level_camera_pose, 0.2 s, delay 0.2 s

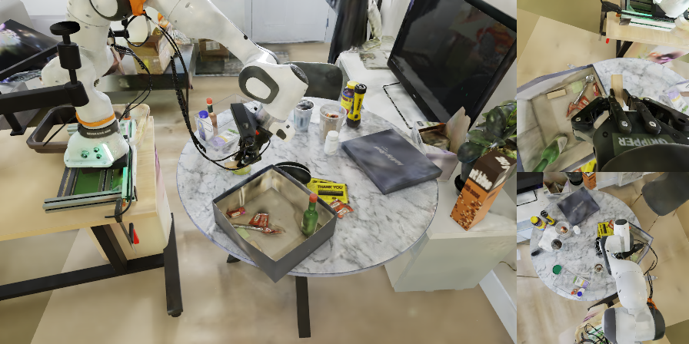R -64 697 800, -50 86 -3, -28 -13 95, 25. Camera 907, 0 68 73, 100 1 0
R484674450450586497472487595025

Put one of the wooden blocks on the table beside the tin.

R477677466451587499474486596000
